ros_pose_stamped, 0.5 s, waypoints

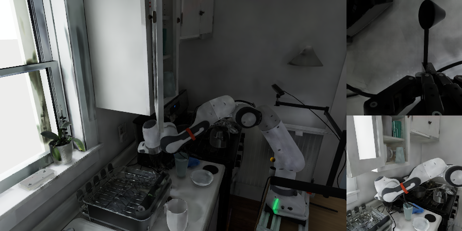R 634 276 92, 2 -26 -96, -93 36 -12, 3. Camera -2 1187 879, 47 -80 -37, -86 -51 0
pose: {position: {x: 0.6339, y: 0.2763, z: 0.0919}, orientation: {x: 0.556, y: -0.821, z: 0.116, w: 0.066}}
gripper: {position: 0.0029}

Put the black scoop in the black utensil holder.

pose: {position: {x: 0.6397, y: 0.2758, z: 0.1189}, orientation: {x: 0.484, y: -0.859, z: 0.166, w: 0.007}}
gripper: {position: 0.0000}
